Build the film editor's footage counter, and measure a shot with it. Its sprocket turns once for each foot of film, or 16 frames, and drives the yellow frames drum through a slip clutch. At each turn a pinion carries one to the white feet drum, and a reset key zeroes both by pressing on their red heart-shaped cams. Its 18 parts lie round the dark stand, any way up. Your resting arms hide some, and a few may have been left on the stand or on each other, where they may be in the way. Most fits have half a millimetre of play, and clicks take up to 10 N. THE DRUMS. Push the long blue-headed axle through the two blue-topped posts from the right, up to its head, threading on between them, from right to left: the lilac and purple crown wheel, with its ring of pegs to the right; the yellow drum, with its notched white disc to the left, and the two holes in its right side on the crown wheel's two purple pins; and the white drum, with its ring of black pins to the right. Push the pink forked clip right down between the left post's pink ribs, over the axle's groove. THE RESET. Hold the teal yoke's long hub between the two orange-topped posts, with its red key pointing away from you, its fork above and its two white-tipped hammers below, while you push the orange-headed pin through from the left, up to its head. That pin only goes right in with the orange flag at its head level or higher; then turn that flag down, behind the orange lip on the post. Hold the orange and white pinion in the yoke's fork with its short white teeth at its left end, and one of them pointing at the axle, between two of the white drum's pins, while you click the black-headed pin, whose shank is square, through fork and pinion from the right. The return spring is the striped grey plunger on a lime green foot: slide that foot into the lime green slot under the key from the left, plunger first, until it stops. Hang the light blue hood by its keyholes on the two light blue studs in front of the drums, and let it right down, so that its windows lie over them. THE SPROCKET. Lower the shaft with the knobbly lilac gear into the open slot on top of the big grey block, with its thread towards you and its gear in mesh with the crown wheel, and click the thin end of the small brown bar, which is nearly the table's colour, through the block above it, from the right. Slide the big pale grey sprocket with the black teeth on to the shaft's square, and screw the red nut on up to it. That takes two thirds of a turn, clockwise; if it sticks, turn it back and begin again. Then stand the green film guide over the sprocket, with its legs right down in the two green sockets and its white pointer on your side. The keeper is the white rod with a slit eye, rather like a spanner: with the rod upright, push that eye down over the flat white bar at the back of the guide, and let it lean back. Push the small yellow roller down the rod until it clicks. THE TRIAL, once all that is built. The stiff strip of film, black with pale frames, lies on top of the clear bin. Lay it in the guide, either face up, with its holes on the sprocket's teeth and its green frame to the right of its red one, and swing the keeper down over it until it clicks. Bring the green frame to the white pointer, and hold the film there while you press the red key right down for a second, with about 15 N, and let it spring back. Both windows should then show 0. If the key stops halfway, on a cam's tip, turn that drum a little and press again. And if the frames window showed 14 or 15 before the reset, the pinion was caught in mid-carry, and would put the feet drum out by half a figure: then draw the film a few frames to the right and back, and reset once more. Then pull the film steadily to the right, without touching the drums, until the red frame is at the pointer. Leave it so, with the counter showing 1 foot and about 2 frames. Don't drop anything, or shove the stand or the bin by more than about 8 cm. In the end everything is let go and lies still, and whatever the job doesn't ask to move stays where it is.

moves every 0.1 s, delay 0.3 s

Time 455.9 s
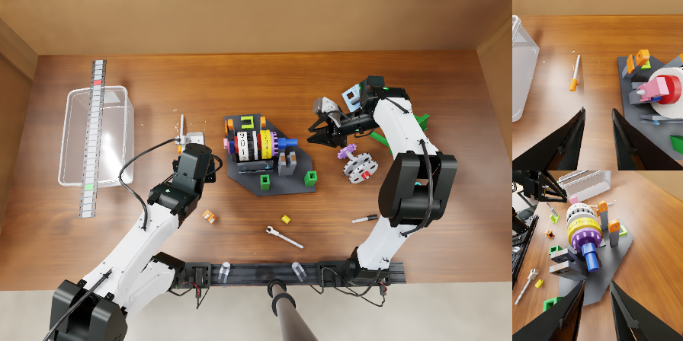C573 R542689341422563504525525593035 L456697324493575566600503508038

R553511515494522481500 L479509518500502500500
R557512514492525481500 L478518513498502500500
R560512514491528481500 L477521512497501501500
R563511513490530481500 L479519510497500501500
R565511510490532481500 L482515509498500501500
